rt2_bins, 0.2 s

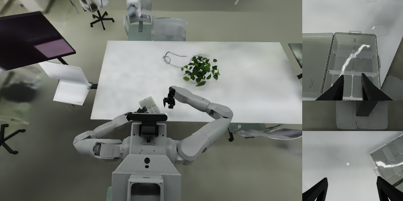R 424 -164 171, -40 10 -91, 1 99 10, 67. L 375 47 121, 42 -67 -61, -85 -53 0, 24. Camera 1 -17 1339, 38 2 -92, 3 -100 -1

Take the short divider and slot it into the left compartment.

0 128 128 128 128 128 128 63 127 128 127 128 128 128 182
